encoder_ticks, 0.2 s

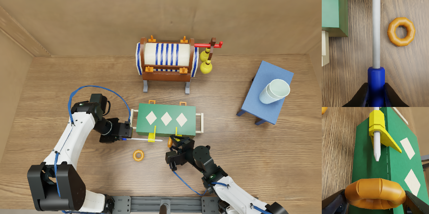R joints 33 79 13 37 -14 -65, 255 -29 95, 59 67 -46, 66 -7 75, 54. L joints 2 102 74 -72 19 95, 276 199 101, -19 -33 -92, -98 7 18, 15. Camera 148 -5 869, 33 3 -94, 0 -100 -3
2423,2942,2197,2470,1890,1313,54,2067,3214,2886,1234,2262,3127,15

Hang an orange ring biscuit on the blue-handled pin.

2418,2939,2208,2462,1880,1300,13,2049,3207,2877,1248,2273,3105,0
